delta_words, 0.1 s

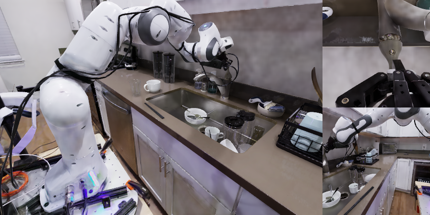R 403 240 993, 56 70 44, -61 -1 79, 0. Camera 458, -1 46 89, 100 2 0

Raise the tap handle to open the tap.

R up 9 tipright 1
